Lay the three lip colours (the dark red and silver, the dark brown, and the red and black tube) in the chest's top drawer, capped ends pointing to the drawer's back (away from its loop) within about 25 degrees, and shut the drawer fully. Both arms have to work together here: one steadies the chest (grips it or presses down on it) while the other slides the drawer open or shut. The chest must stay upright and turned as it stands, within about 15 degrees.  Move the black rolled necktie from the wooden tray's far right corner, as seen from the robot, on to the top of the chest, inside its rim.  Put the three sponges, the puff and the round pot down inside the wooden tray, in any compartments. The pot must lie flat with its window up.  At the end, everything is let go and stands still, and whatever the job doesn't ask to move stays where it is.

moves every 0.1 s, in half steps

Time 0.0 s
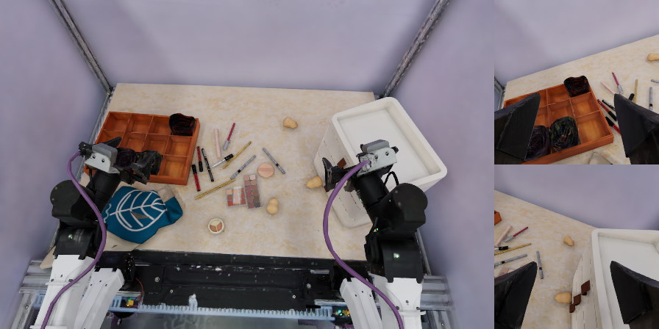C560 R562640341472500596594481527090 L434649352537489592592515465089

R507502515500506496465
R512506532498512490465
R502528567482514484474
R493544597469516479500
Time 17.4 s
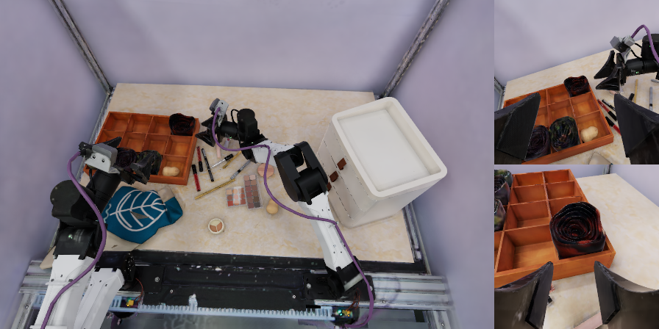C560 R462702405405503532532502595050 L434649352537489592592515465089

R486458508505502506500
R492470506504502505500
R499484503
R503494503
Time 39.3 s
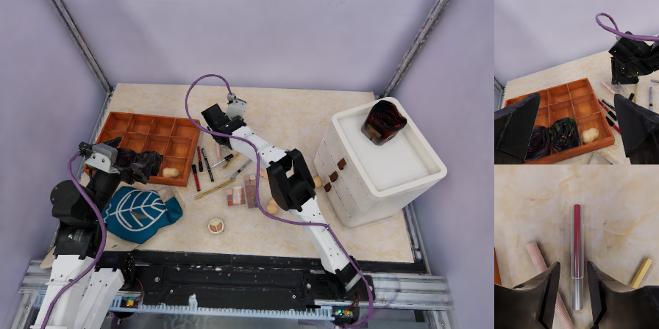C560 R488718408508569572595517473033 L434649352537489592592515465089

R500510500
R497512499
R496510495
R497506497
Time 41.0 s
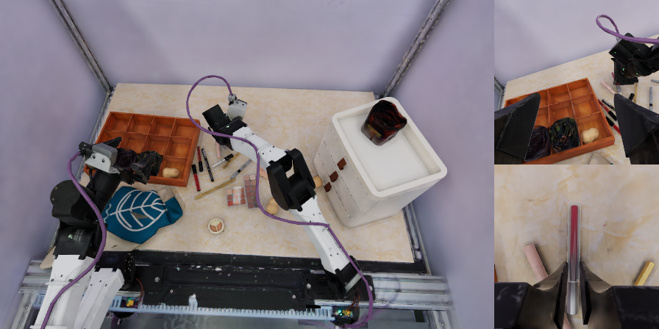C560 R488719408508569572594518473013 L434649352537489592592515465089

R501500497500500500488
R501500497500500500488
R501500497500500500488
hold
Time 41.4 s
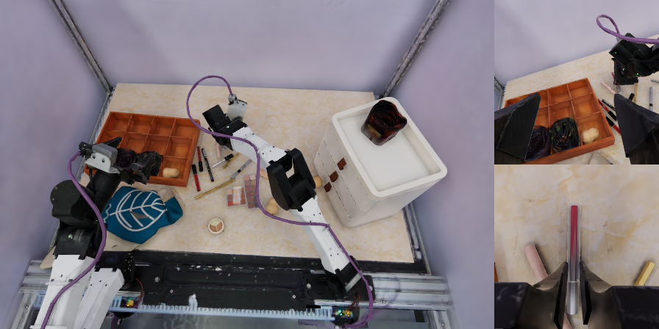C560 R488719408508569572594518473013 L434649352537489592592515465089

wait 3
R506490489494498496490
R509482481489496494490
R512442477486492493490
R512402477485488496490
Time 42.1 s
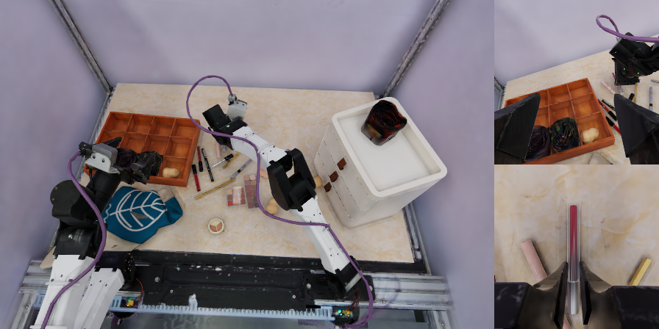C560 R489719406508572569595515473014 L434649352537489592592515465089

R532356473488482503490
R547314479498478514490
R583296470499472522490
R608284467500468529490
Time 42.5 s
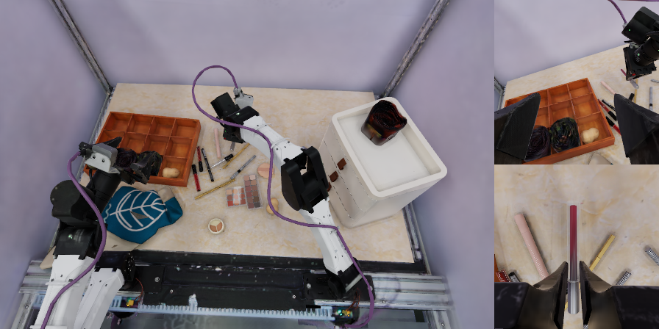C560 R498704398500581559597514481014 L434649352537489592592515465089

R623298456498458534490
R622324445493448534490
R618354432491438533490
R613366423490432531490
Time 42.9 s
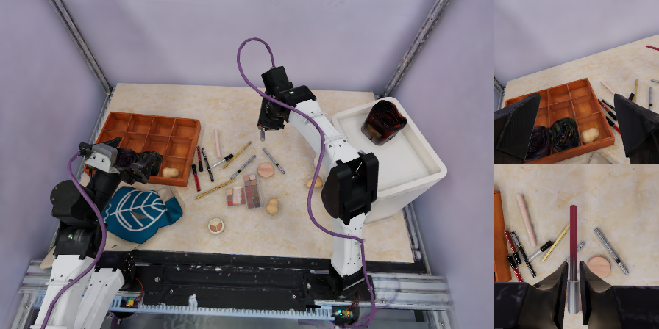C560 R521681391478583551596528496014 L434649352537489592592515465089

R610370418495428528490
R610364413501428528490
R607350417513432525490
R605336420525438522490
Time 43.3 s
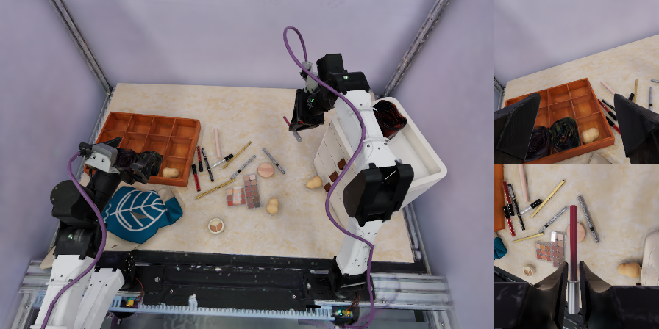C560 R540671382459584536591538513013 L434649352537489592592515465089

R606334413536450512490
R605338407543460503490
R616352407552478483490
R627360412560490469490
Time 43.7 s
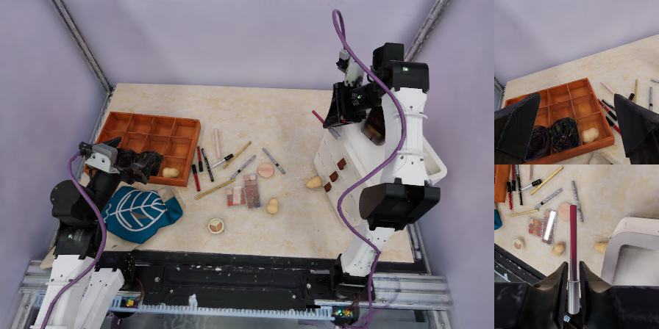C560 R560653371452579539587538530013 L434649352537489592592515465089

R629390401562502457490
R628422390557510451490
R612472393545510454490
R600496414545508458490
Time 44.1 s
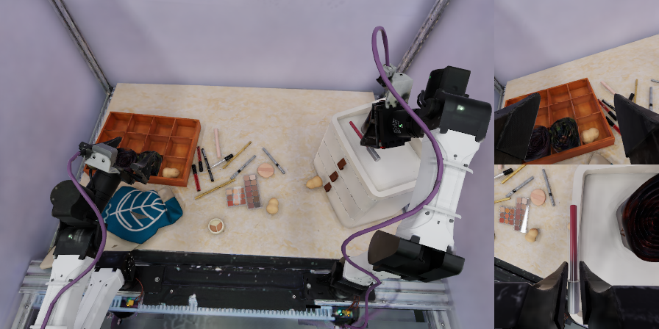C560 R580643348470575558594515530013 L434649352537489592592515465089

R580516449537502466490
R567526472532500473490
R545512502527496481490
R532504517525496487490
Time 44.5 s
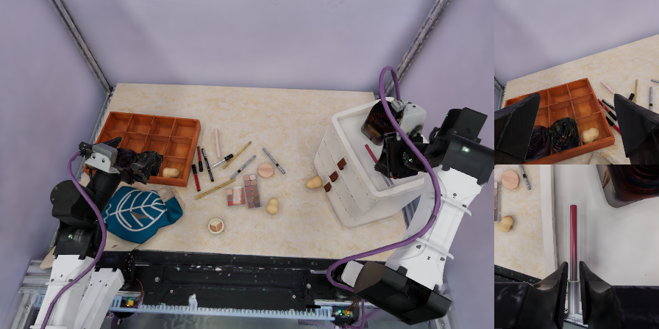C560 R588653338479575562597506525013 L434649352537489592592515465089

R520490526524496489490
R514486527522498490490
R511482526522498490490
R509486525520498491490
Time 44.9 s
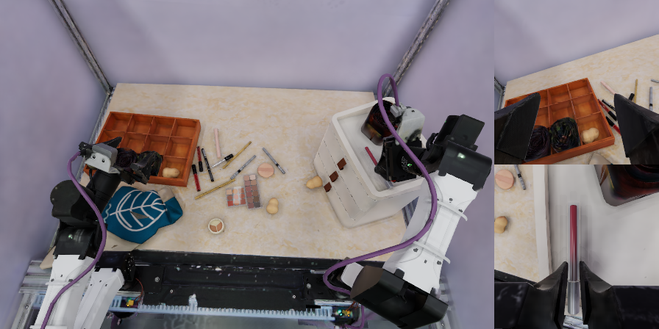C560 R589655338480574564597504526013 L434649352537489592592515465089

R509494525516498493490
R511498526515498495490
R511504524512498497490
R511508524510498498490
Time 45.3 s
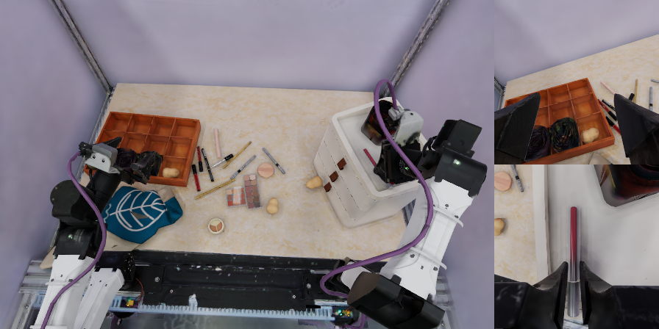C560 R589656338482572567597501526014 L434649352537489592592515465089

R507510521506498499490
R505518515
R505518515
R507518515
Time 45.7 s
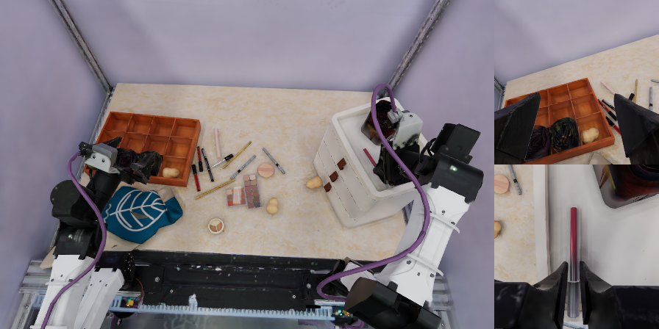C560 R589656338483570570597498526014 L434649352537489592592515465089

R507516515495498504490
R506514513495498504490
R507508510
R505502506
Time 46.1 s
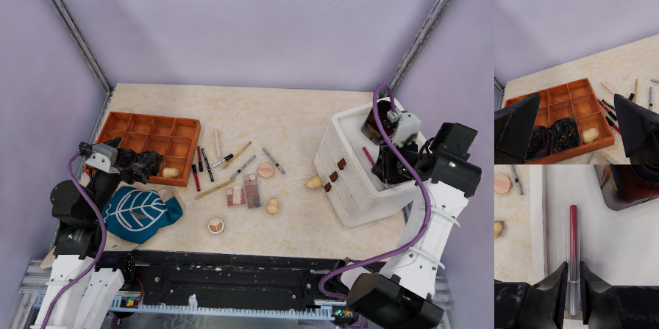C560 R589659340480571568596501527014 L434649352537489592592515465089

R506498504
R506498504
R504498505
R503498503
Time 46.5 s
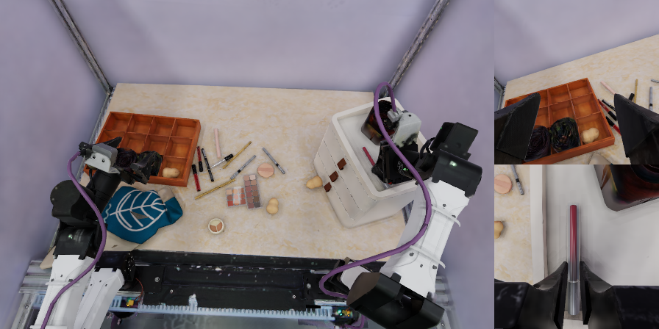C560 R589659340480571568596502527014 L434649352537489592592515465089

R503498503
R505498502
R505498502
R503498503
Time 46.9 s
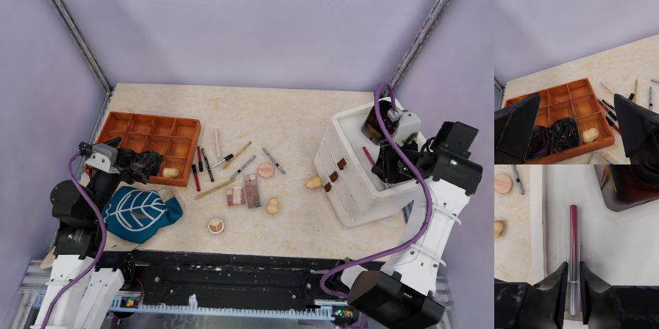C560 R589659340479571567596502527013 L434649352537489592592515465089

R504498500
R504498500
R503498501
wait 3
R503498501501502497520 L504518500486496493471
R503498501501502497520 L509536500472490486471
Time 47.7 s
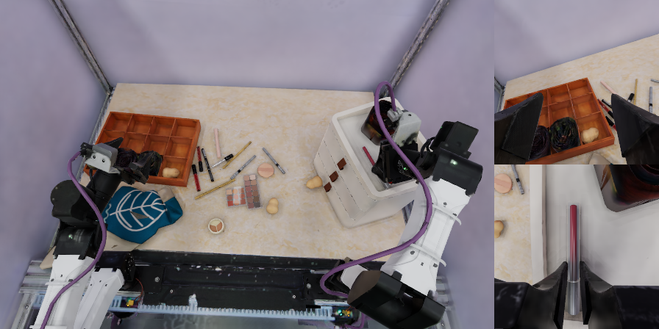C560 R590659340480571567596502527022 L435650351537490592592514464072

R503498501501502497518 L546556495452492480479
R496498502 L572564490438492475500
R493486494498500505500 L605570484426494476500
R489474485494502507500 L616580481415490481500
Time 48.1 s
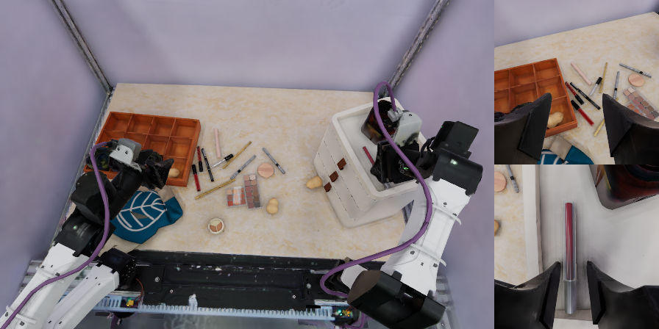C560 R591659340482572566597501526032 L452658348545512589589495456061

R493456484490508507500 L622586478412486494500
R495438485492512506500 L624586478414484503500
R503438481486532504500 L623582476421480515500
R507450477478550505500 L621578472430480525500
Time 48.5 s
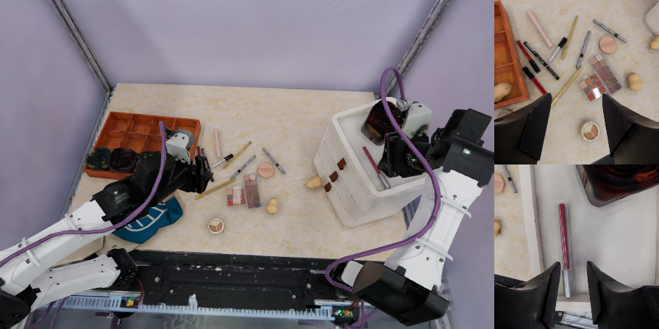C560 R593651339488576564598501518032 L476672345544552573590482459061

R517466468471574504500 L620572470441482535500
R529472463469594503500 L618566469449484543500
R542478462477610497500 L617562472464486551500
R549480463487618490500 L615562473472488559500
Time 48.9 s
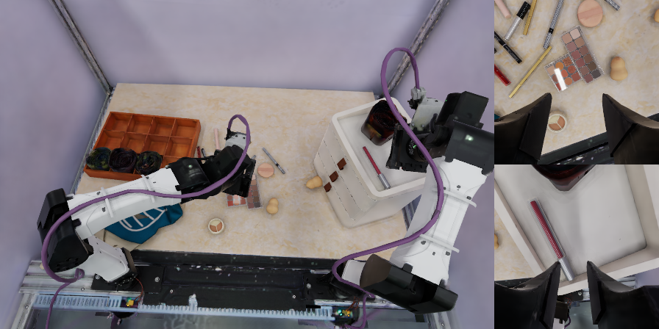C560 R596648337508584554599499486032 L499682342532574559593489464061

R552480468503622483500 L601560472485492559500
R554476474516624477500 L588550476493496558500
R557476475531622471500 L554534483502498548500
R557476470539618465500 L532520488505498540500
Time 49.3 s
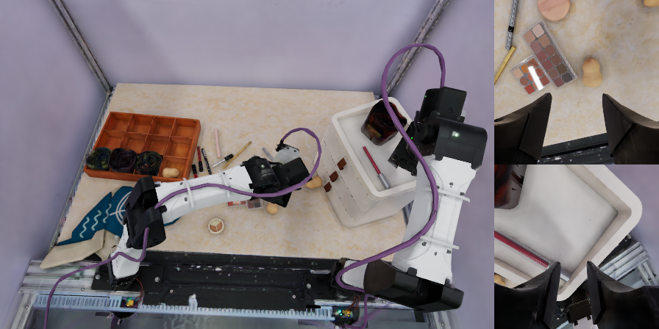C560 R602648333545581538574489434032 L523693338514584552592509461061

R553480467547606464500 L507508492508498532500
R551476466551596462500 L500500496507498525500
R542474472548576465500 L494498496506498519500
R534474478542558470500 L494500496505498515500
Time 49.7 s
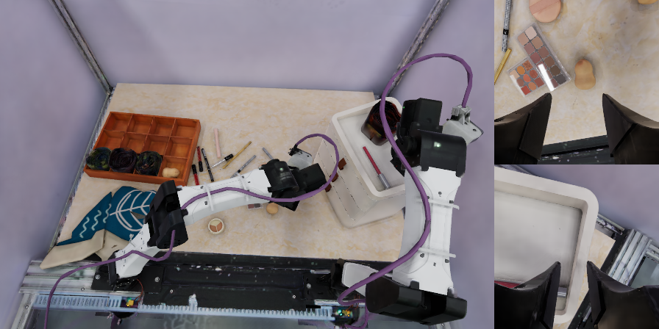C560 R607648329568569526544491410032 L528694337508584553590516460061

R526478484533540476500 L493498499505498511500
R519482485525530482500 L494494501505498506500
R511486486518518487500 L489494500505498506500
R503490488512510492500 L487492501505498506500
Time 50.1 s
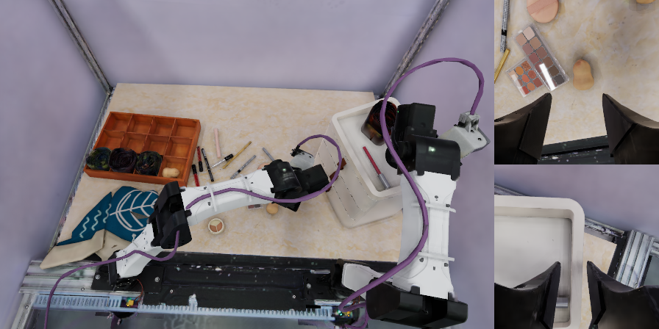C560 R610648328577560522529497404032 L529695337508584553590517460061

R500492489508506494500 L487492501505498506500
R500490491506504495500 L489492500505498506500
R500490491506504495500 L487492501505498506500
R502490490506504495500 L487492501505498506500
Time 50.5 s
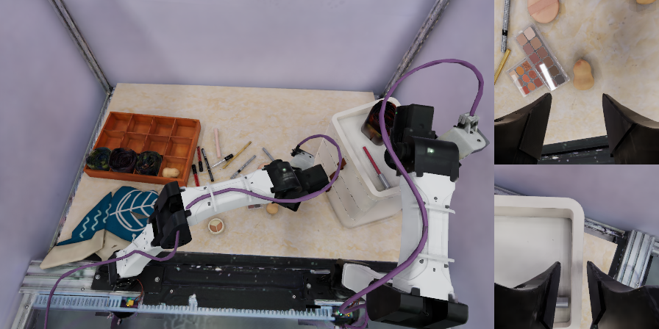C560 R609648328577560522529498404032 L529694337507584553590518460061

R502490490506504495500 L489494500504498505500
R502490490506504495500 L491496500
R501490493505504496500 L494498501
R502492495505502496500 L496498500
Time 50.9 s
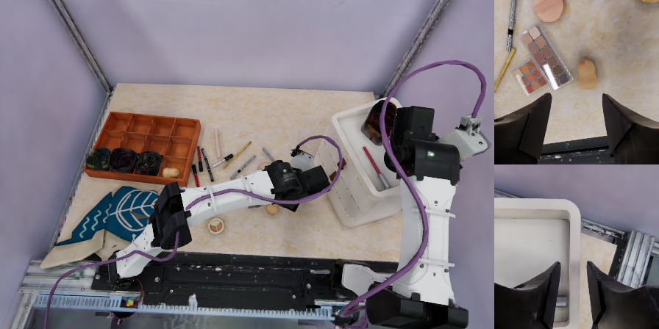C560 R609647327578558522528499404032 L527694337505583555590520460061

hold
hold
hold
hold
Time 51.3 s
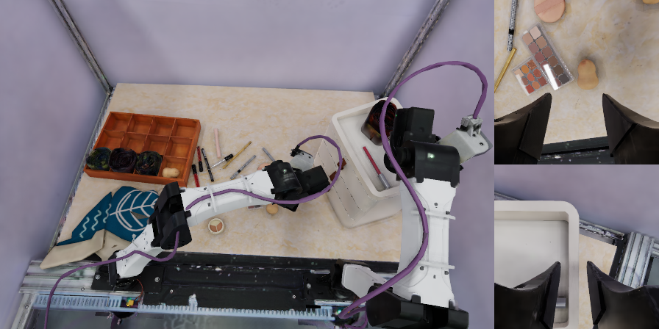C560 R610646326579557522527500404032 L527694337505583555590520461061

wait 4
L510510502500500496500
L520520506502498490500
L523548507504498489500
L524568509504498489500
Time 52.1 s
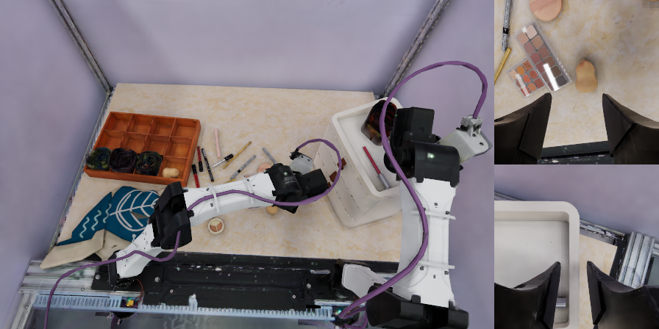C560 R610646326579557522527500404032 L527700337504584555590521461061

L518574507504500489500
L521564508503500488500
L524550509505500487500
L526536510505500487500
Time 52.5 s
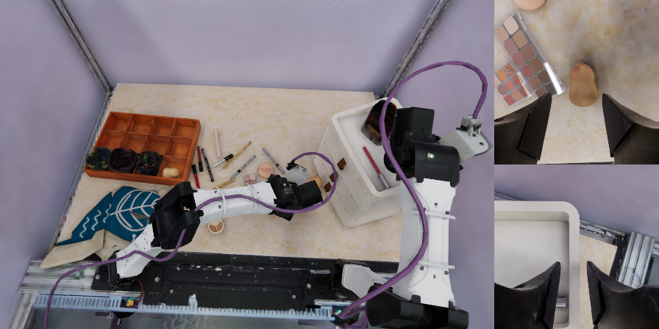C560 R610646326579557522527500404032 L526712336503584554590522461061

L522528510503500488500
L517526508503500492500
L509524505501500497500
L502520504
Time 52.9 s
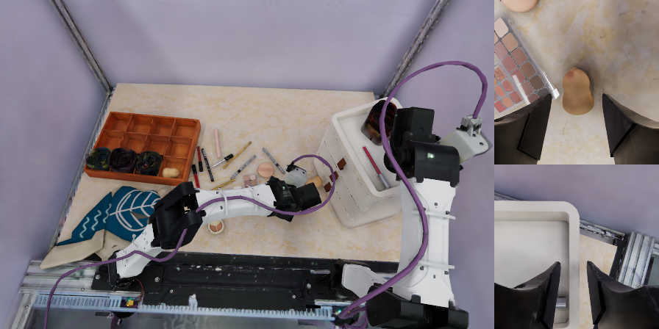C560 R610646326579557522527500404032 L527715337505583555590520461061

L502516504
L499516503
L504506505
L507504506
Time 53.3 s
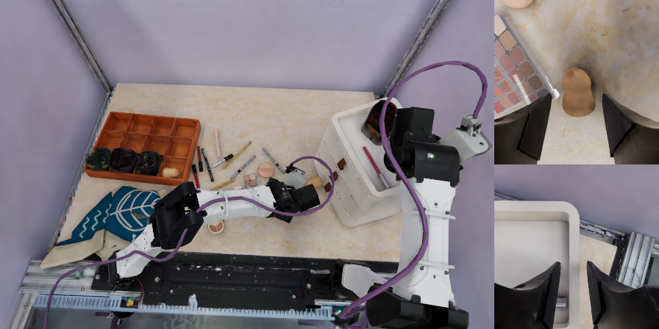C560 R610646326579557522527500404032 L527717336504584555590521461061

L506504504
L506504504
L504504505
L502504504
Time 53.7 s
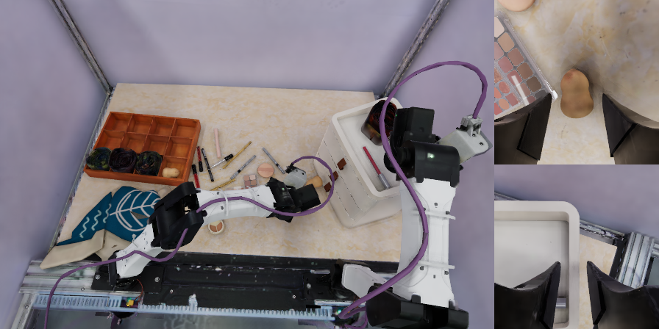C560 R610646326579557522527500404032 L527717337506583555590520461061

L501504502
L499504503
hold
hold
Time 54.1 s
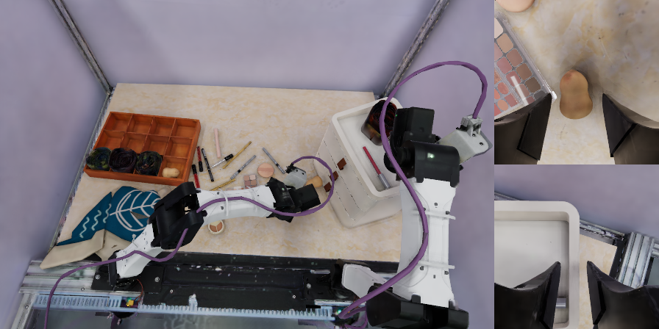C560 R610646326579557522527500404032 L528717337506583555590519461061

L498502501499500503460
L500502500499500503460
L500502500499500503460
L500500500499500503472
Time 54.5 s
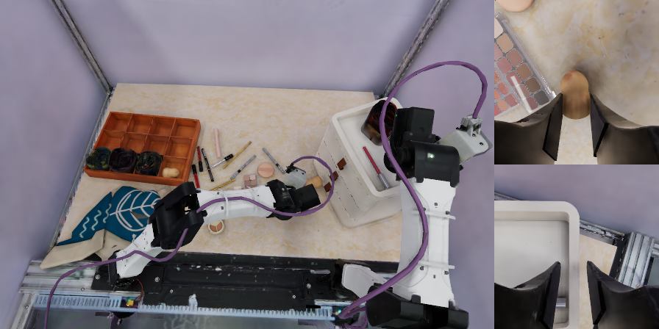C560 R610646326579557522527500404032 L528717337506583555590519461029

L500500500499500503472
L500498500499500503472
L492484497498500505490
L482472493497500508490
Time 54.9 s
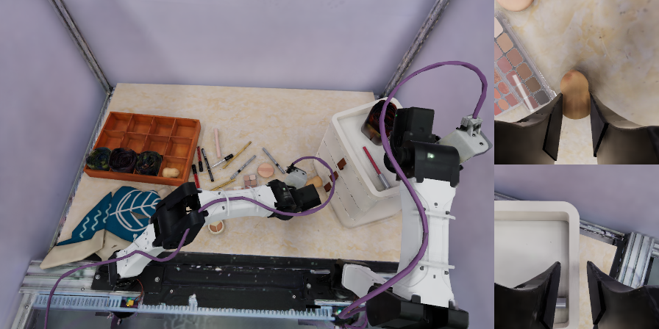C560 R610646326579557522527500404032 L527717337504584555590521461029

L479444492495502509490
L479420492493504510490
L459392507494504505490
L435376522492502501490
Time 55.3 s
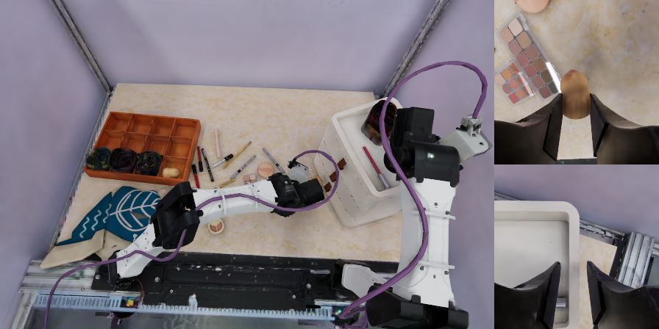C560 R610646326579557522527500404032 L525708337501584554589524460029

L398380546490498502490
L378370570492492497490
L373378589497490488490
L376400595499492487490
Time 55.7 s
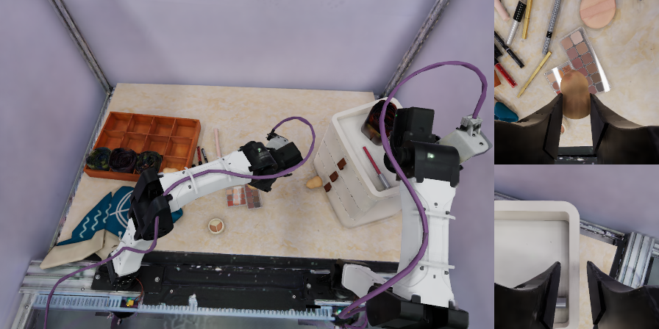C560 R610646326579557522527500404032 L509692351498585552592522467029

L377430597499494487490
L384448602499494487490
L387466605500496485490
L391470610501496482490
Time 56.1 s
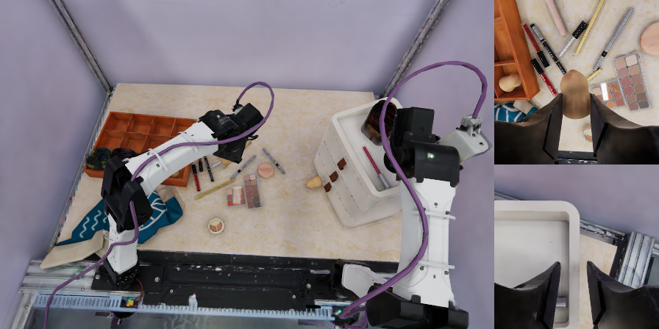C560 R610646326579557522527500404032 L487686368495586550595520476029

L391478610502498479490
L394482611503500477490
L392492607502504475490
L391502604499506474490
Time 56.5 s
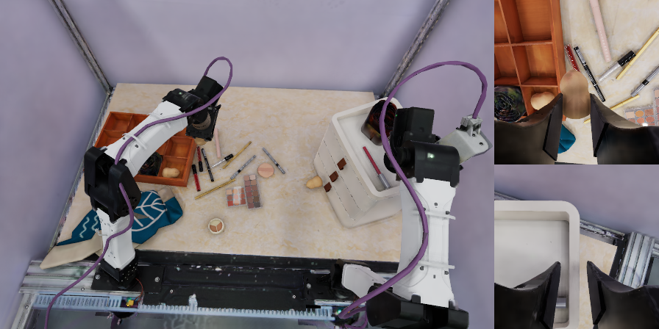C560 R610646326579557522527500404032 L466686386496588548598513484029

L390518593494508476490
L390536587487510480490
L398550590487512482490
L400556591490514483490
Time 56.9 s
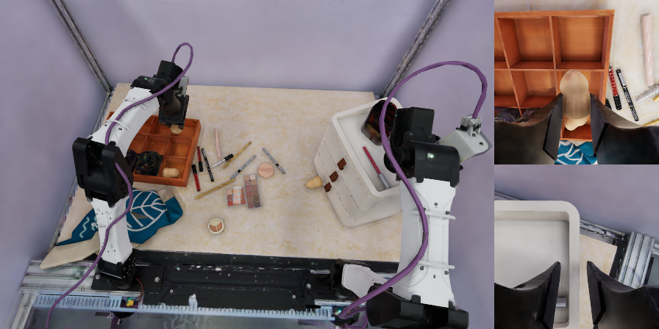C560 R610646326579557522527500404032 L443693401500591542599506488029

L412552583498512486490
L424544580505512487490
L452536563509510490490
L472532554513506490490
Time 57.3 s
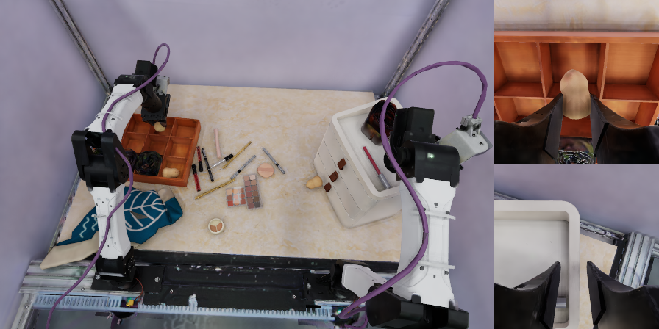C560 R610646326579557522527500404032 L427703410501593538599503489029

L496522539514506492490
L509516531514504492490
L513520520510504493490
L516526512506504493490
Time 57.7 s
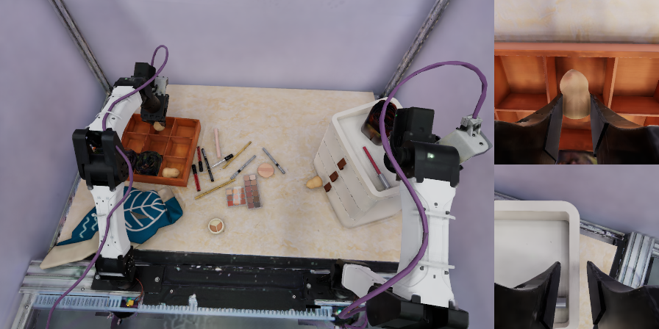C560 R610646326579557522527500404032 L425706413501591541599503489029

L516528511506504493490
L514528511506504493490
L513532510506504493490
L514530511506504493490
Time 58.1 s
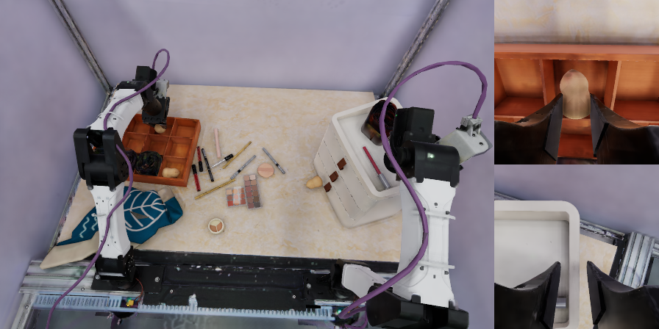C560 R610646326579557522527500404032 L425709413501591541599503489029

L514532511506504493490
L513530510506504493490
L514532502501504493490
L514530496499504494490
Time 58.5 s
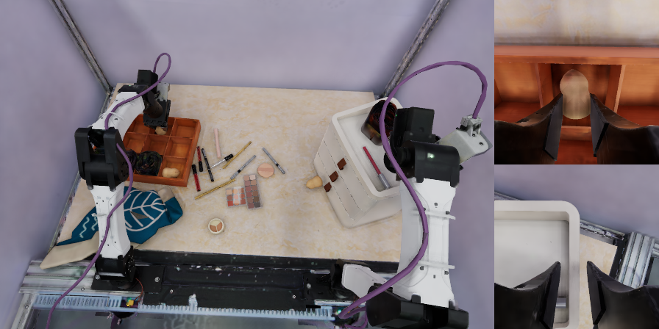C560 R610646326579557522527500404032 L425712413501591540599503489029

L514522498499504494490
L513516501501504493490
L512512503503504492490
L513510505503504492490
L515512504503504492490
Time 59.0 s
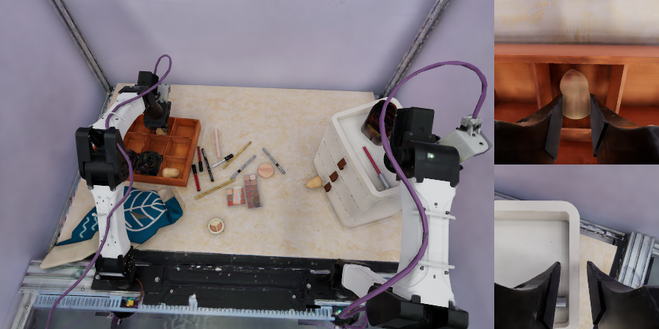C560 R610646326579557522527500404032 L425714412502592540599503489029

L517510503503506492490
L514508502502504495490
L510504502502504495490
L504498505
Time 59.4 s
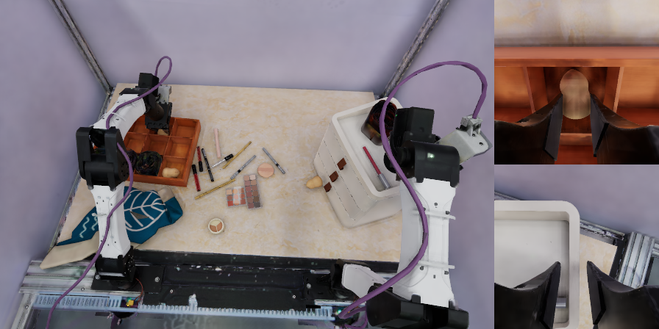C560 R610646326579557522527500404032 L427715412505591540599500488029

L502498504
hold
hold
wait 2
L497498499501500502521
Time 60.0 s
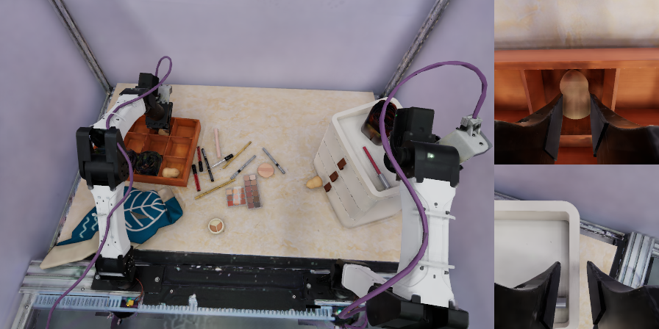C560 R610646326579557522527500404032 L427715413506591541599500487029

L497498499501500502521
L499498498500498500520
hold
hold
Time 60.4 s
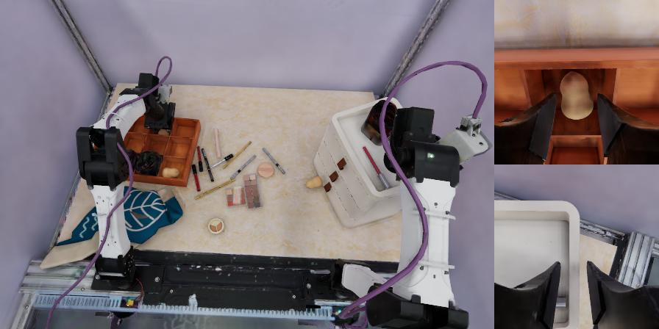C560 R610646326579557522527500404032 L427716413506591540599500487049

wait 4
L500484489494500501500
L499472478490500502500
L501440473487504501500
L502408475489508500500
L508368474493516499500
